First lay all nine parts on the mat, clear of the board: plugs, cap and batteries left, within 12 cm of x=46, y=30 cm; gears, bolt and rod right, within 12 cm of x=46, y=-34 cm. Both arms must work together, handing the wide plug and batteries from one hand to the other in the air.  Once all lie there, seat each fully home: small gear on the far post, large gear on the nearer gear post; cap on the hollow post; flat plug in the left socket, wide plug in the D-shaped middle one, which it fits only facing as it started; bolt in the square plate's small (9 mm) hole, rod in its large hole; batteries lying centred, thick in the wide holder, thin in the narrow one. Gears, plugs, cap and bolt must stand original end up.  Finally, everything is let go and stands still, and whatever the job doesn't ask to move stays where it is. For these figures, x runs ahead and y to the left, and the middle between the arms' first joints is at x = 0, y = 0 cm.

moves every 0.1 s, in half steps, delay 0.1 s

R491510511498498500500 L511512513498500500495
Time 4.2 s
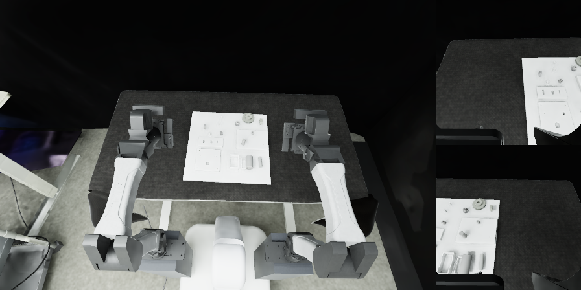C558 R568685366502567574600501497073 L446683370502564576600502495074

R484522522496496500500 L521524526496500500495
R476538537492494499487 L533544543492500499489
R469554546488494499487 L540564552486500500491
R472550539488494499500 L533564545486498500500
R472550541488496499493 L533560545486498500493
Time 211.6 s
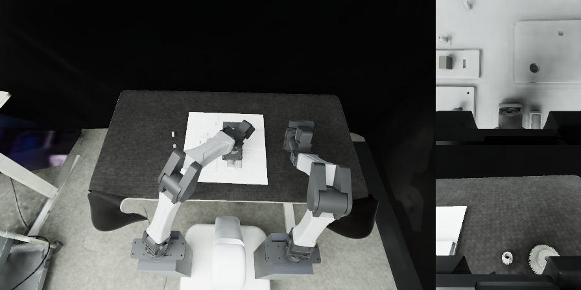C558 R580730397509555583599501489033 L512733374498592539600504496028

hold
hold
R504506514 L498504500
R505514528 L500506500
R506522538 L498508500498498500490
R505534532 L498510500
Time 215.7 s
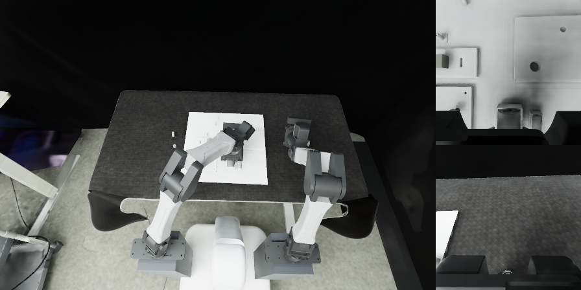C558 R581736406509554584599501489013 L512735374498592538600504495041

R500486496 L505462506
R500474498 L505448510
R500462498 L510436515506500495500
R490454503 L508428517507500493500
R479444512506498499490 L508424519509500493500
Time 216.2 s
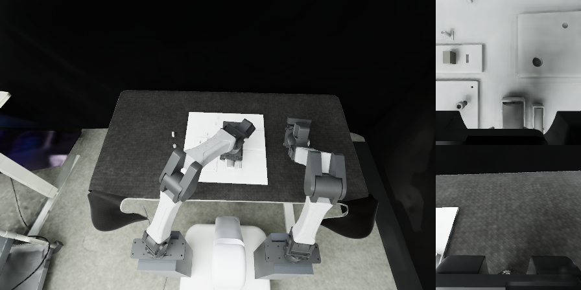C558 R581737405509557581599501489013 L511731372496594535600507495041

R460432524508492499490 L490434517509500493500
R447422534510490499490 L474438523511500493500
R427412546514486498490 L447440530513500491500
R419408551518484498490 L423438535515498490500
R425412548516486500490 L421442531513500493500
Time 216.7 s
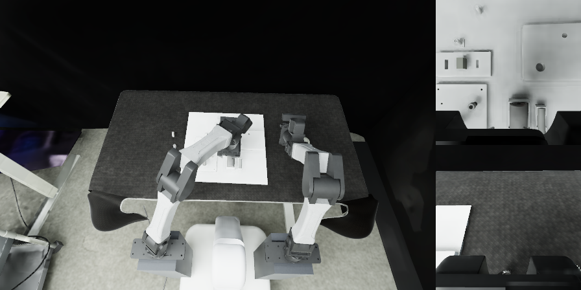C558 R573734406504560580600500495013 L507726375496593536600506495041

R424424542514488500490 L418450527513502495500
R420434543512488501490 L422456525511504495500
R414444544510488501490 L416458523511504495500
R437458533508492501490 L442460518511504495500
R439476533506492501490 L441466516512504497493
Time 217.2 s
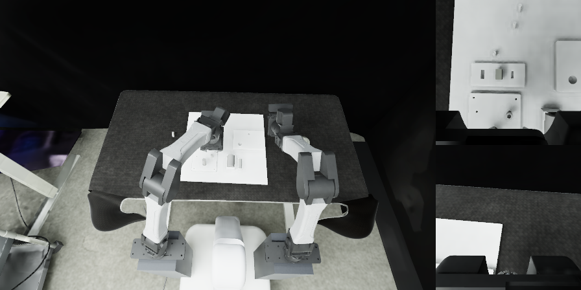C558 R558724413496556583600500505013 L490723380497592539600504498041

R431490532502490502490 L436474519514504496493
R420492537500488502490 L422480521512504497500
R403486537502486502490 L410486524512502497500
R404480539504486504490 L414490525514504496500
R406480540504488504490 L418494521514506496500
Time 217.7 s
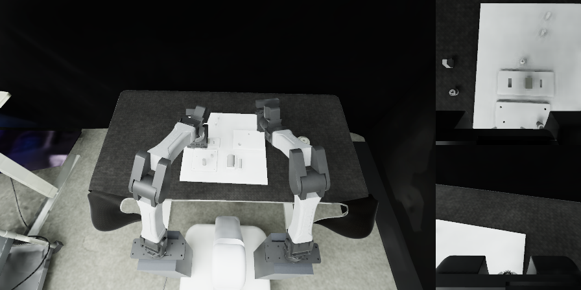C558 R545724419489556582599499514013 L475725385498591542600503499034

R435484529504492504490 L447486512510506497500
R435486527502492504490 L447486512510506497500
R427488528502490502490 L442488520514506496500
R412486538504488504490 L424496522514504496500
R426486524504490504490 L441488514510502499500
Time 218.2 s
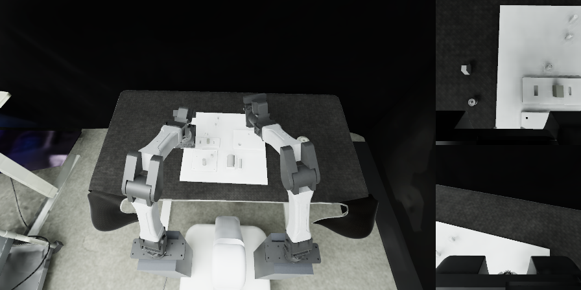C558 R532723425483556581598500521013 L462729388500589545600501498034

R430488522502490502490 L443488514510504499500
R428490526500490502490 L440492521512504499500
R419490535502488504490 L428502522512504499500
R434490521504490504490 L441500514508502499500
R426494520502488504490 L470496505506504499500
